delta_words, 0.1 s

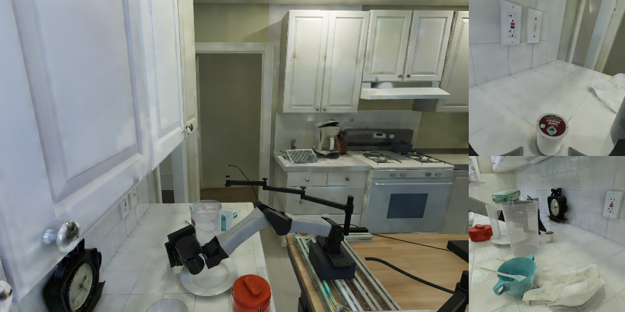R -226 618 831, -57 9 82, 81 -13 57, 56. Camera 871, 0 26 97, 100 0 0

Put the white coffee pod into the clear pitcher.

R left 10 down 13 away 25 cw 2 open 1
